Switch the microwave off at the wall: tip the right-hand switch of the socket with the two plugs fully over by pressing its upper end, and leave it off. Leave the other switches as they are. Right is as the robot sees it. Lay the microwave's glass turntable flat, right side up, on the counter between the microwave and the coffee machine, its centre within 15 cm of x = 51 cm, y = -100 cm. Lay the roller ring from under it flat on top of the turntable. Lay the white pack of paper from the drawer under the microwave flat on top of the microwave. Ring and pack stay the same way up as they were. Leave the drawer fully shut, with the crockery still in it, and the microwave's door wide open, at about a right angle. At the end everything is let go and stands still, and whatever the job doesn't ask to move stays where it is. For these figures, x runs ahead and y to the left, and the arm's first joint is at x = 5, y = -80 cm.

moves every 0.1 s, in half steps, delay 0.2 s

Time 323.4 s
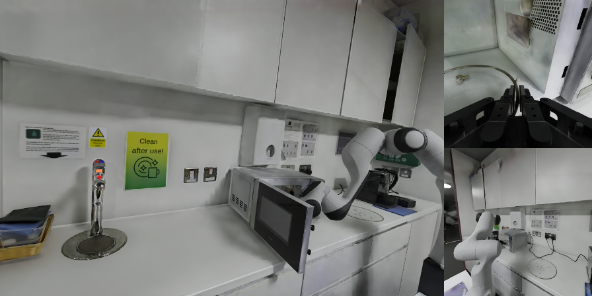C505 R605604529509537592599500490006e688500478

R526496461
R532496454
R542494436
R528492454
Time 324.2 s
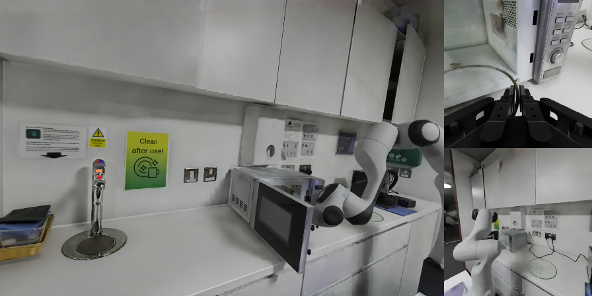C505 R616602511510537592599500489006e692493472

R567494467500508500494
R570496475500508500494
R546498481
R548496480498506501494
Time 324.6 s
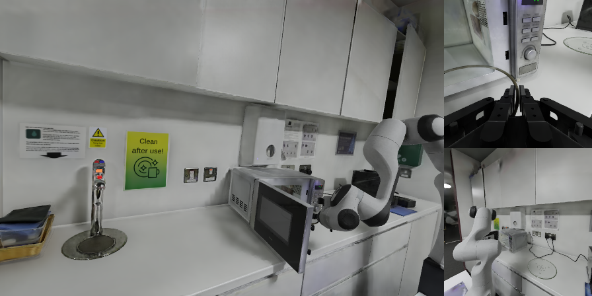C505 R631601503515537592599500484006e696488469

R559496481498508501494
R575496477499510498494
R547496483
R545498494500506500494e517482487
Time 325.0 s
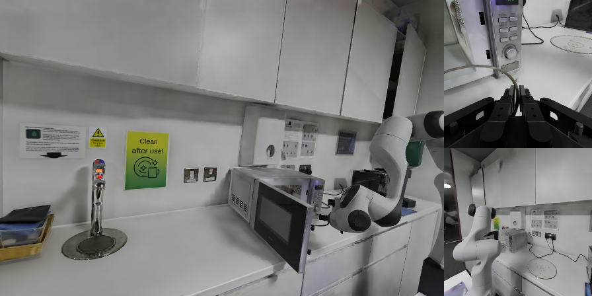C505 R642600498519537591598500479006e699484468

R558500500498508501494e524478489
R578498499498508501494
R574496505500508500494
R571498514500508500494
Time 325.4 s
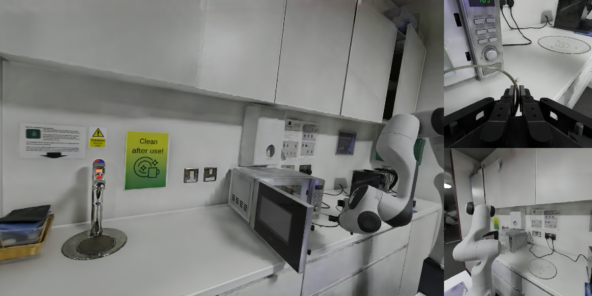C505 R653600497524537590597500475006e703480467

R571502521498508501494
R547502513
R545498513498506501494
R555500516500508500494
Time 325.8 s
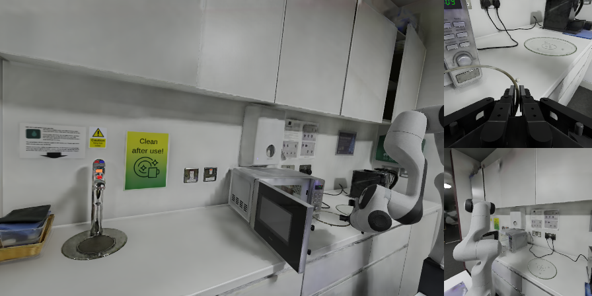C505 R667599500528537589595500470006e709475467

R575500526500508500494
R550500516
R542500517498506501494
R549502525498508501494
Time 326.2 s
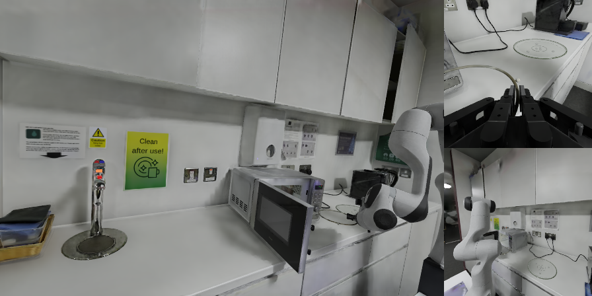C505 R678599504531537588594500466006e714472467

R571504536498510501494
R545502524
R536500523498504501494
R543504531500506500494
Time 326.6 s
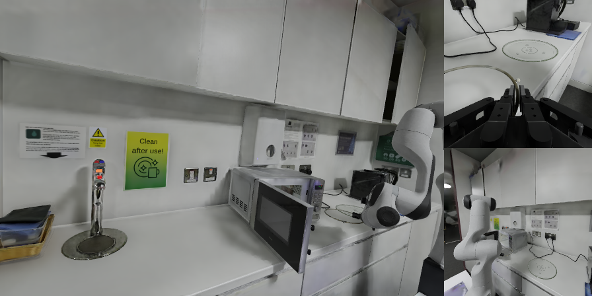C505 R689599509535537586592500462006e719469468

R566506546500508500494
R539506531
R529504528498504501494
R537504538498506501494
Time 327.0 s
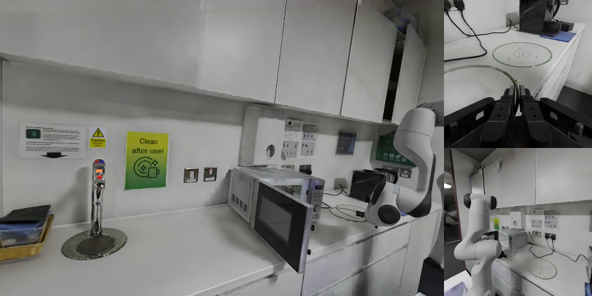C505 R698599516539537585591500458006e723467470

R557506556498508501494
R537506538
R529504532498504501494
R535506538500504500494
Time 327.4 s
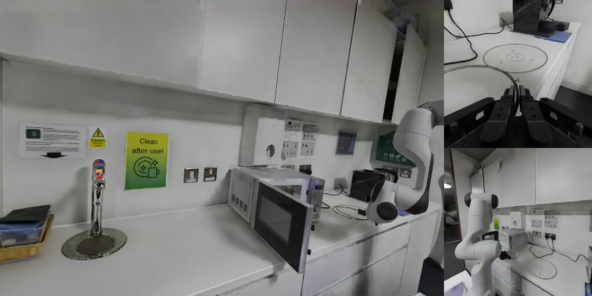C505 R706600524542537583589500455006e726466472

R553508557500508500494
R535508538
R527506533498504501494
R536504540498504501494
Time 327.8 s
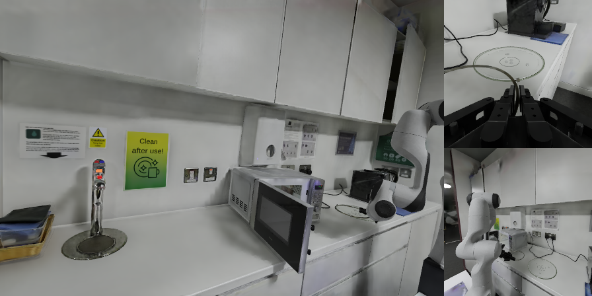C505 R714601532545537581587500451006e728465476

R555508557498508501494
R536508540
R528506535501504502494
R535506538501504502494
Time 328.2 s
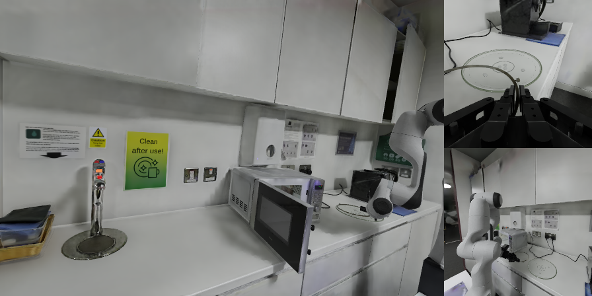C505 R722601541548537579586499448006e730465479

R555508557500508500494
R536510540
R528508535498504501494
R533508539498504501494
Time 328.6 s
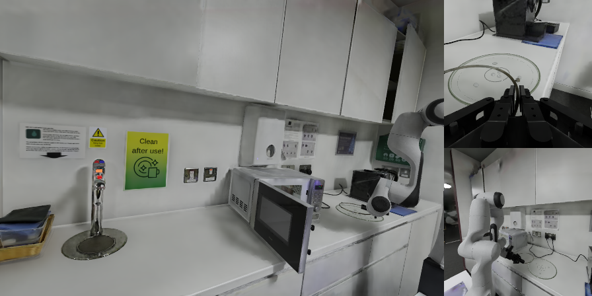C505 R730602550551537578584500445006e731466484

R555508557498508501494
R536508540
R528508537500504500494
R533508539500506500494
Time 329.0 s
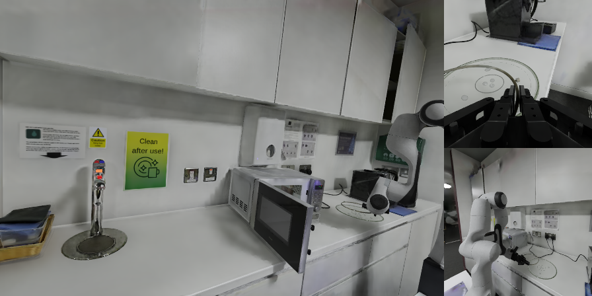C505 R738603559554537576582500442006e733466488

R552508554500508500494
R534508541
R521506529498502501494
R519506523
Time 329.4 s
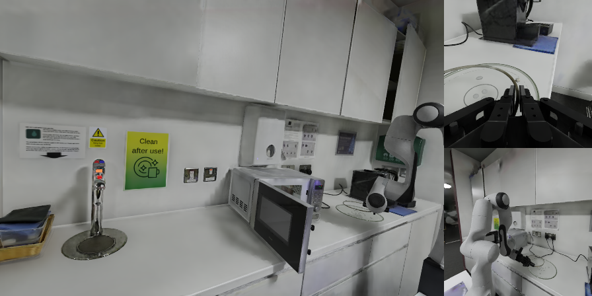C505 R745604566557537574579500439006e733468493

R527506528500504500494
R524506525498504501494
R514504516
R509504514498502501494
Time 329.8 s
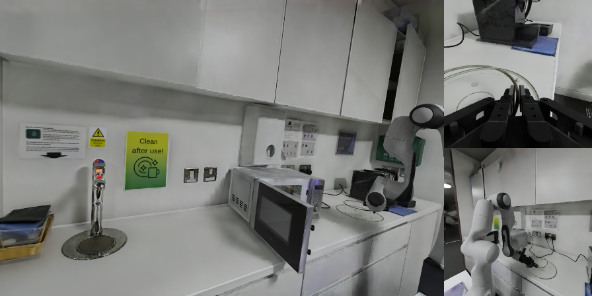C505 R750605572558537573578500438006e734469496

R513504512
R511504513500502500494
R512504510
R510504511501502502494
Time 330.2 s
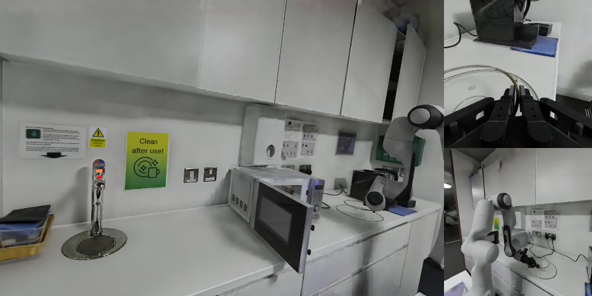C505 R752605575559537572578499437006e735469497

R509504507
R504502505
hold
hold
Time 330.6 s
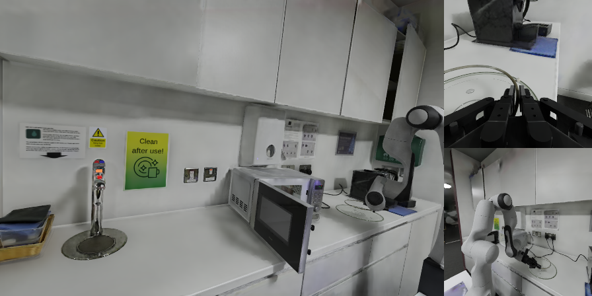C505 R754605577559537572577500436006e734470499

hold
R502516499
R502530499
R503538501
R499532503
R499522503
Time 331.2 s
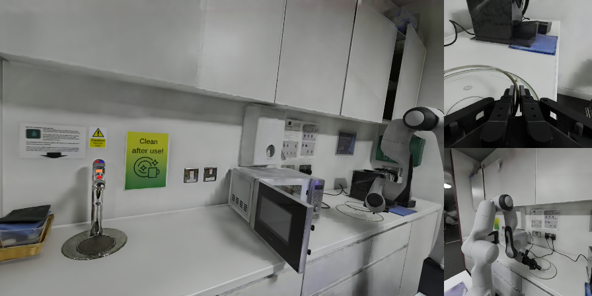C505 R754608576559538571577500436006e733471500

R501510502
R501510502
R501510502
R500516500
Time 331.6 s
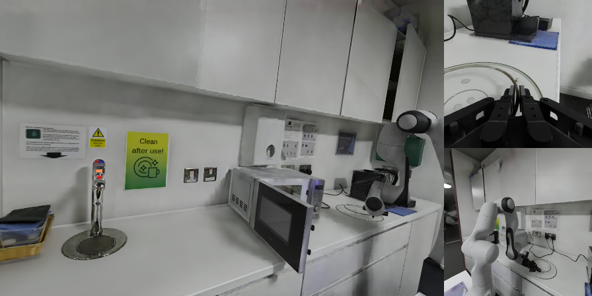C505 R754613577559538571577500436006e729475505

R500518500
R501516502
R501508502500502500518
R501502502500502500518
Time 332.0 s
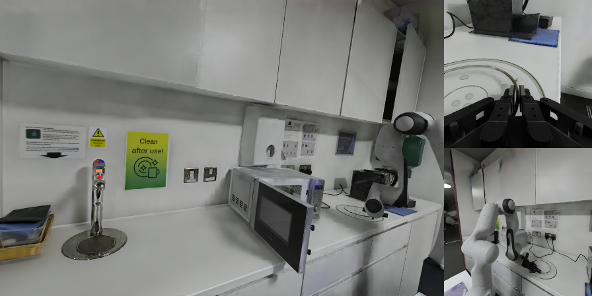C505 R754616577559538571577500436006e727477506

R500498500500502500516
R502500499500500500507
hold
hold
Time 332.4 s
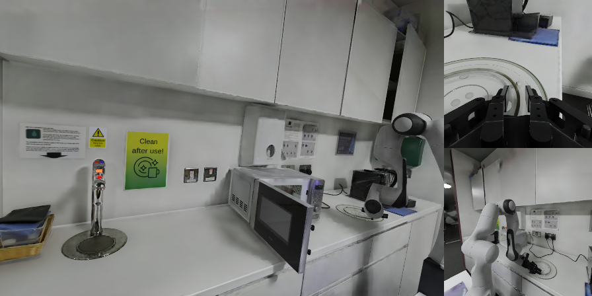C505 R754617577559537571577500436024e726478507

hold
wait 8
R495472493494498502500
R490444489491496505500
R476434475489490504521
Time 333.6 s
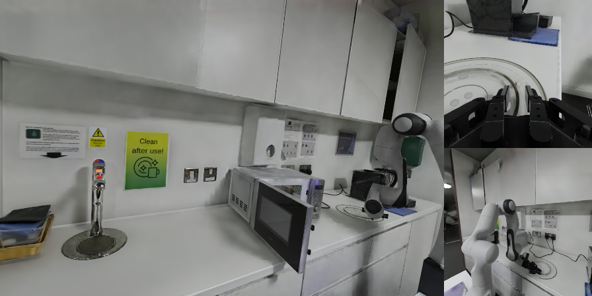C505 R754616577559538571577500436024e728477506

R469448467487486500521
R454482455488484496518
R445494454489482493509
R442500451490482491500
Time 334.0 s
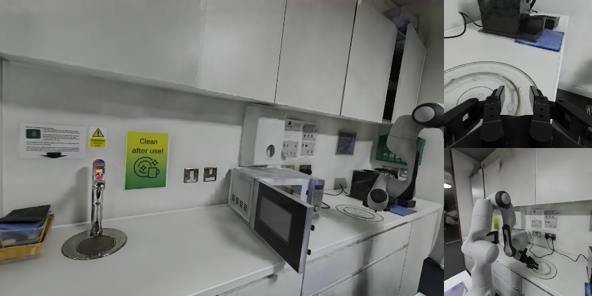C505 R750606573554544572581497442036e738467495

R467498469493490494500
R468496471493492494500
R459496464491488493500
R440498447489482493500
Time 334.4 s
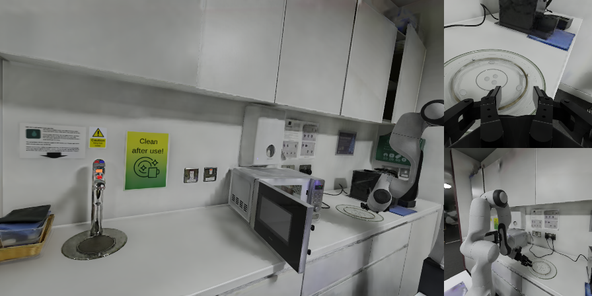C505 R739605564546546576587490452045e738465489

R464496464494490496500
R471496472493490494500
R458500466490486491500
R438498448489482493500
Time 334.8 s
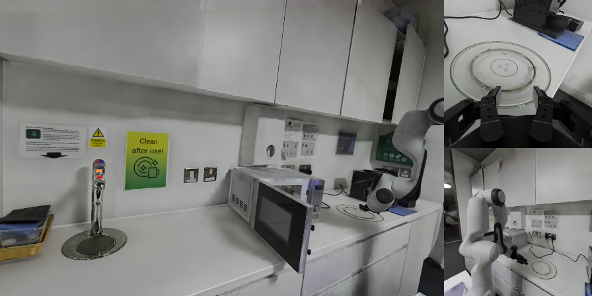C505 R730604556541549577591483463045e739463483

R464496464494490496500
R469498469493490494500
R459500464490486491500
R438498448488482491500
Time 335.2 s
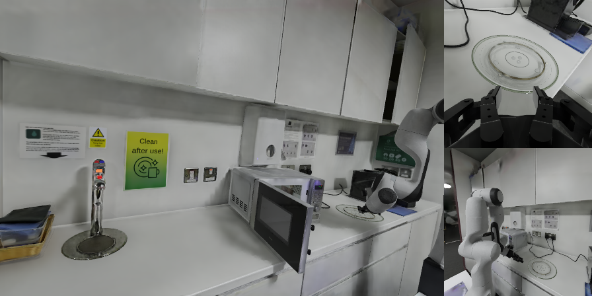C505 R721604549535551579594477474045e739462479

R462496467494490496500
R470500470493490494500
R460502461492486490500
R445500448490482491500
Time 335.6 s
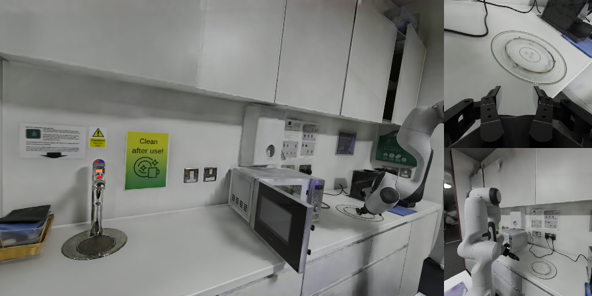C505 R712603541529554579594471485045e740462475

R447500449492480490500
R453504453493478486500
R465506462496484489500
R461508459498484488500
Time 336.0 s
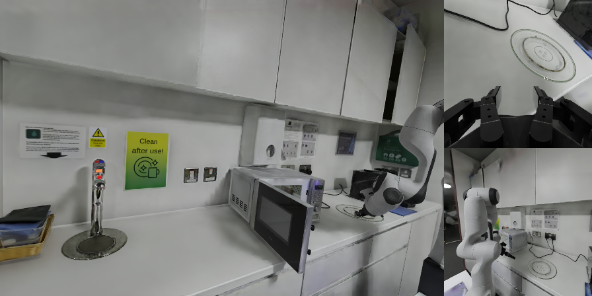C505 R702603532522556580593463501045e739462473

R458510456498478484500
R453514447499472481500
R457514447501472480500
R466518453501474478500
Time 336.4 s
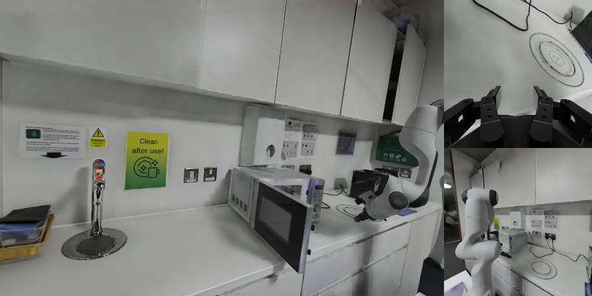C505 R694605523514556582587453517045e735462471

R465518455503474478500
R467520457505472479500
R471522455506472481500
R473522456506472481500
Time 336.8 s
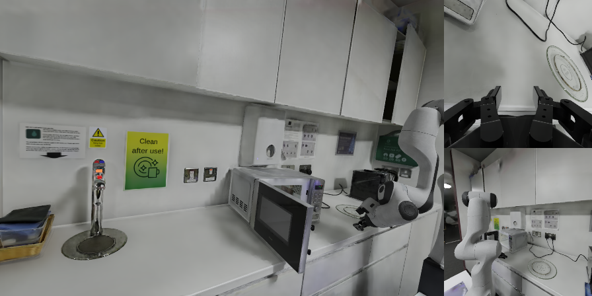C505 R686608514505552585573440533045e728465469

R472522459505470479500
R472522459505470479500
R476522462507472478500
R475522460508472480500
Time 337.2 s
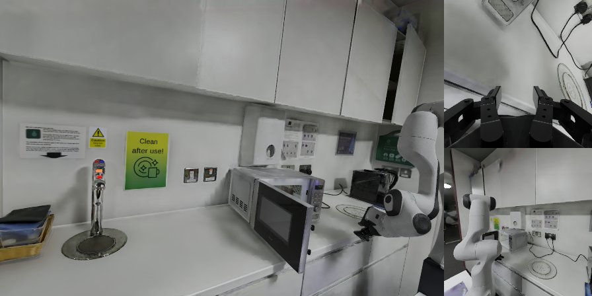C505 R681612505493549587555429544045e720469468

R473524456508470480500
R476524458507470478500
R475524460507472478500
R473524461505472479500
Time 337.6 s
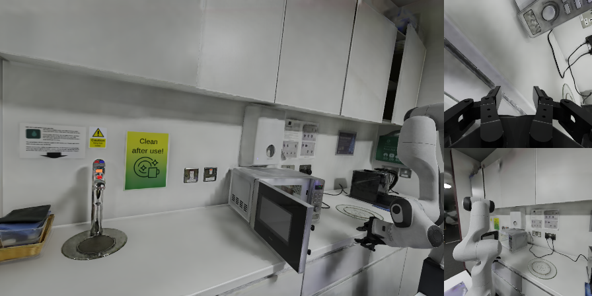C505 R676616496481546587532420550045e713473465

R475524460508470480500
R477524460508470480500
R477524460508472480500
R471530466508474480500
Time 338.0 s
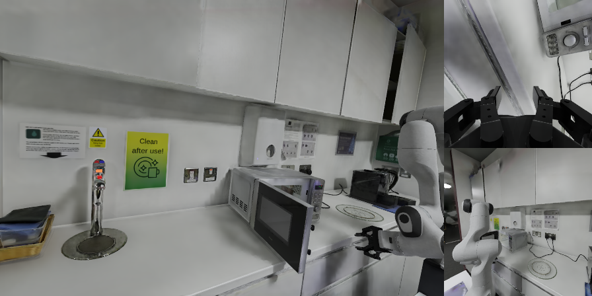C505 R671621488469546583508414550045e707477463

R467532474508474482500
R465544487508480486500
R465544498507484491500
R469538503507488495500
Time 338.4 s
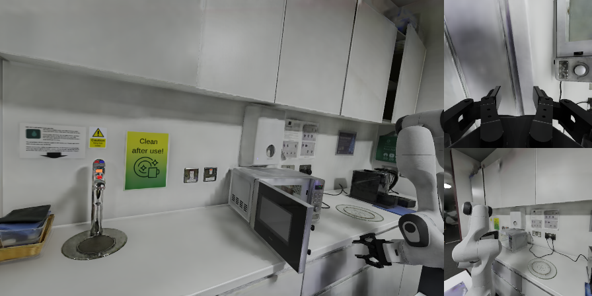C505 R665626481459546579487411545045e701482461

R477530502505492496500
R484522502504494499500
R484520504504496499500
R487520505504496499500
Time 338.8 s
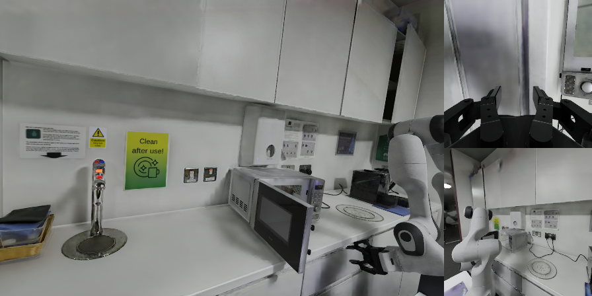C505 R659633481455544577481410540045e695489461

R490518502
R490514502503496497500
R491512503
R491514503502498499500
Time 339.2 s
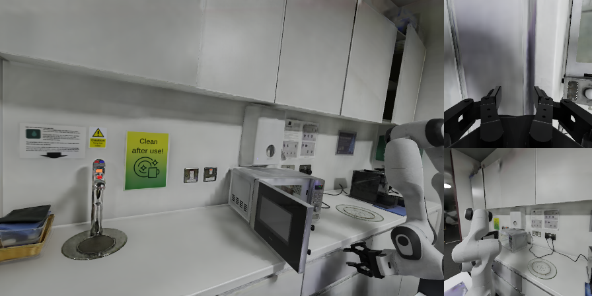C505 R657636482453543577479410538045e692493461

R492514501502498499500
R496510501
R500504500
hold
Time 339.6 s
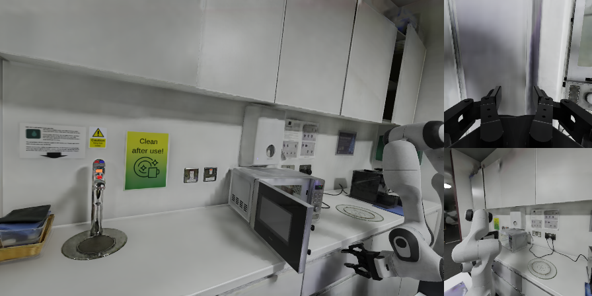C505 R655638482452543577478409536045e691494461

hold
R493512511
R485520523
R488518519
R489516517
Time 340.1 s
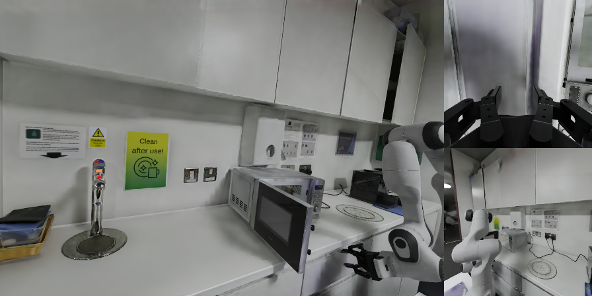C505 R654639484452542577478409536045e690495461

R490510512
R490512514
R492512514
R495510510
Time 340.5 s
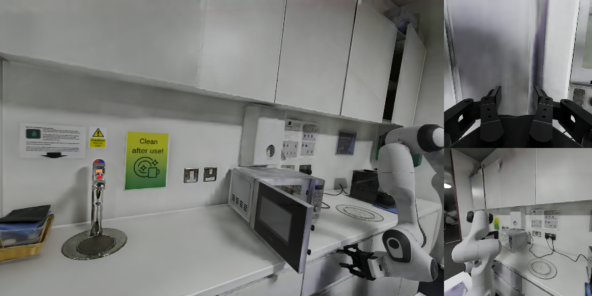C505 R652641487452542577478409536045e689497462

R493508511
R495510510
R496512508
R496514506
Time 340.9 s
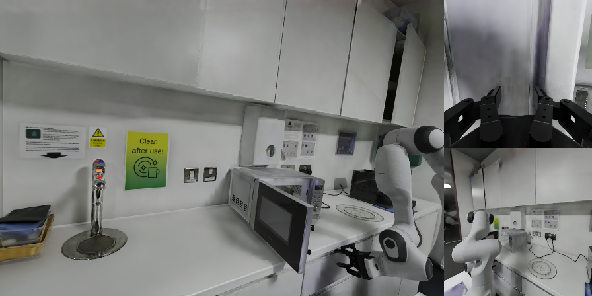C505 R651643489452542577478409536045e688499463

R497512503
R499508503
R500506500
R500506500
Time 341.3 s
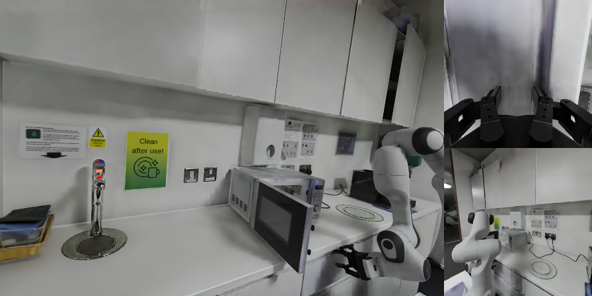C505 R650644490452542577478409535045e687500464

R500506500
R500506500
R500506500
R500506500
R500506500
R500506500
R500506500
R500506500
R500506500
R500506500
R504508492
R510508486
R518508472
R524506461497500497500
R534506447493500494500
R538506441489500493500
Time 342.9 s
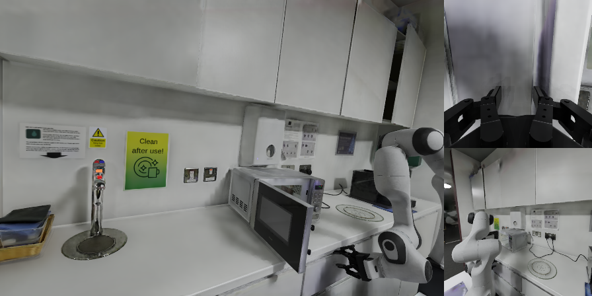C505 R651644489452541577478409535045e687500463

R542506434486500492500
R543506431488500491500
R533506450492500495500
R533506450492500495500
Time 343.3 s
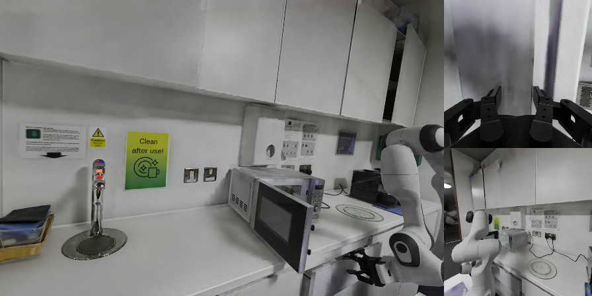C505 R658644478453547575475412540045e688498460

R536506446489500493500
R540504441488500491500
R546504432488500491500
R546506432491500493500
